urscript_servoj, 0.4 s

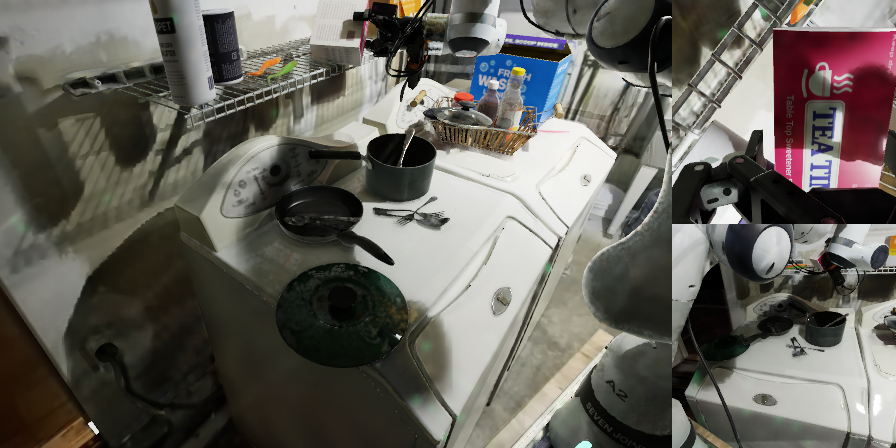R joints -49 34 37 -79 83 127 -59, 823 -142 376, 76 65 0, -40 48 78, 82. Camera 14 523 541, 65 -49 -58, -60 -80 1
servoj([-0.8606, 0.5878, 0.6403, -1.3718, 1.4404, 2.2132, -1.0232])
rq_move(8)

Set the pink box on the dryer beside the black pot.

servoj([-0.8624, 0.5887, 0.6383, -1.3705, 1.4325, 2.2029, -1.0214])
rq_move(189)
